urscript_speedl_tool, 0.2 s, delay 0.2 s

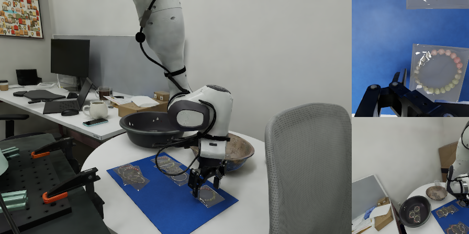R 120 434 580, 0 100 1, 80 0 60, 88. Camera 447, 2 30 95, 100 -5 0

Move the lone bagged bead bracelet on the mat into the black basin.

speedl(in_tool([-0.001, 0.002, 0.001, -0.01, -0.01, 0.01]), a=5)
rq_move(0)
